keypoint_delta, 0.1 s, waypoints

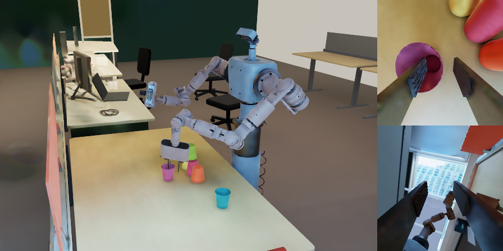R -222 493 1850, 4 -22 -98, -19 96 -22, 44. L -81 859 1673, -7 93 36, 98 13 -17, 45. Camera 932, 0 34 94, 100 0 0

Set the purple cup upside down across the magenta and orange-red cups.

R499499501500507498502499501 L500503500504500499496499501
